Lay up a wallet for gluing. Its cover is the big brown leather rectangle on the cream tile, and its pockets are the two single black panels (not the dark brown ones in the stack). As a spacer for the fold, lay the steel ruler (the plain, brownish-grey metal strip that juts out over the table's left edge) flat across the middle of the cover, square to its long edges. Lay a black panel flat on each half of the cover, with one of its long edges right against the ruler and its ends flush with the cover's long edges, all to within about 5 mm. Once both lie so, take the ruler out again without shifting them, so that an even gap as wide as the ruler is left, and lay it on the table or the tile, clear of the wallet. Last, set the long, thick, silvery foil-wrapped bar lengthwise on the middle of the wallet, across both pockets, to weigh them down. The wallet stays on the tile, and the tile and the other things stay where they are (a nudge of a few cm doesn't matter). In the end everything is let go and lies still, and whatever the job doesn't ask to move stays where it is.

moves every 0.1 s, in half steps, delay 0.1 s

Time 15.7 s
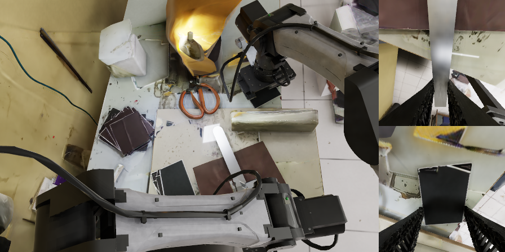C563 R521673356489598514592505539077 L515674270498600501592501538024

R515414481 L498514499
R522384475 L498514499
R525364473 L498512499
R529350470 L498508499
R527360471
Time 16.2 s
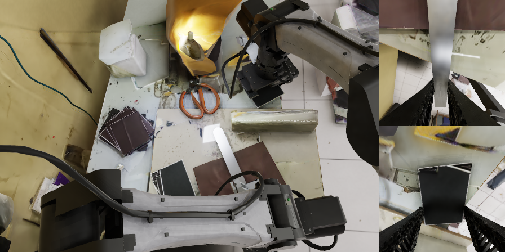C563 R522667354491599512592504538077 L515675270497600501592502538024

R522380477
R516410485
R515430487
R512434490505498503500
R509434495507498504500
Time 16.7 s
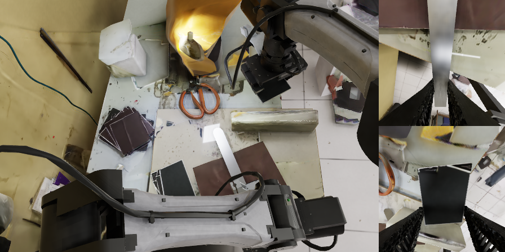C563 R524659351491599511593504538077 L515676270497600501592503538024

R510434497507498504500
R510434497507498504500
R508438500507498504500
R502452501507498504500
R500476500
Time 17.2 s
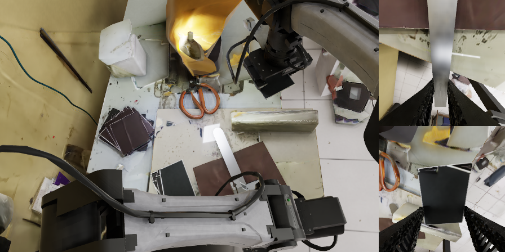C563 R525652351490599514593504538077 L515676270497600501592503538024

hold
R499512498
R498512501
R498512501
R498512501
R498512501
R498510501
R498510501
R498510501
R498510501
R498510501
R498510501
R498510501
R498510501
R498510501
R500508500
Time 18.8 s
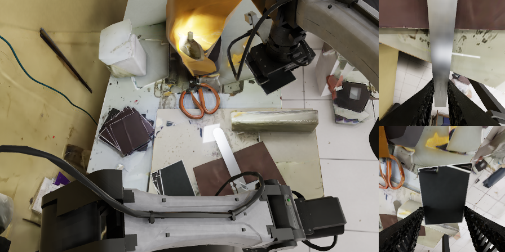C563 R526649351489598515592504539077 L515676270497600501592503538024

R500506500
hold
hold
hold
L500500500500500500520
L500498500500500500520
